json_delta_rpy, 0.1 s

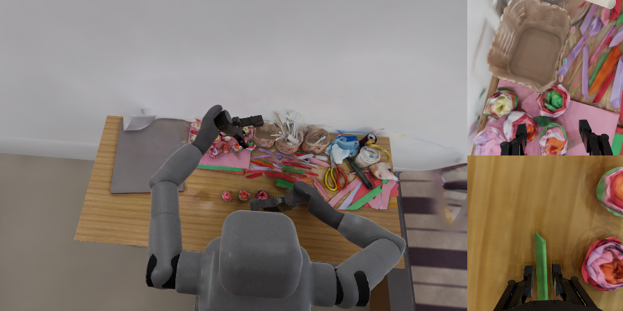R 268 -78 20, -7 34 -94, 98 21 1, 23. L 574 44 98, 15 -41 -90, -95 -32 0, 61. Camera 8 59 1328, 37 2 -93, 9 -100 1

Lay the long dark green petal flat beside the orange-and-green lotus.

{"right": {"position": {"x": 0.5, "y": -0.5, "z": -3.4}, "grip": 0.30}, "left": {"grip": 0.85}}
